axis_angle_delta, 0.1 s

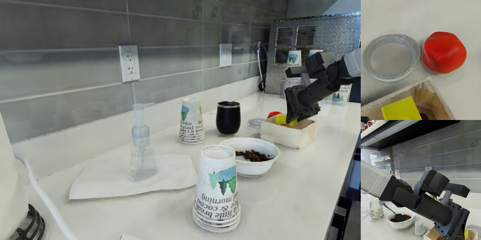R 434 -218 57, 73 -33 -60, -41 -91 0, 28. Camera 72 540 315, 76 -57 -31, -61 -79 -3

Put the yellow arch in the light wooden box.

position: -0.5 0.3 -1.3; rotation: 0.71 0.71 0.01 1.8; gripper: 0.7
